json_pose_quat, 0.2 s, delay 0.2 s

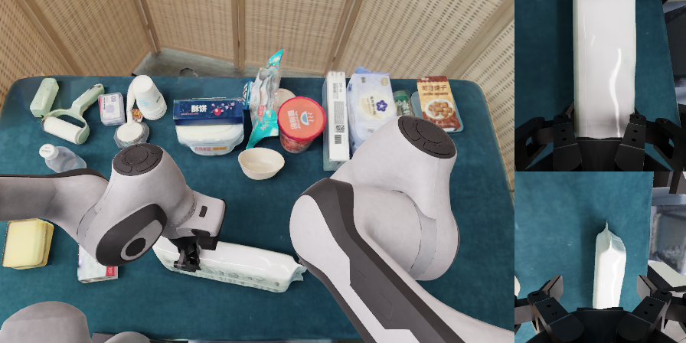R 285 -79 208, -20 24 -95, -98 -1 21, 85. L 250 127 85, -24 -20 -95, -97 7 23, 48. Camera 156 10 852, 36 2 -93, 13 -99 2
{"right": {"position": [0.285, -0.079, 0.208], "rotation": [0.012, -0.691, 0.704, 0.160], "gripper": 0.085}, "left": {"position": [0.250, 0.127, 0.085], "rotation": [0.160, 0.682, -0.714, -0.010], "gripper": 0.048}}

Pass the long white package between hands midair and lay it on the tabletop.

{"right": {"rotation": [0.013, -0.691, 0.704, 0.160]}, "left": {"position": [0.247, 0.117, 0.111], "rotation": [0.161, 0.678, -0.718, -0.002], "gripper": 0.008}}
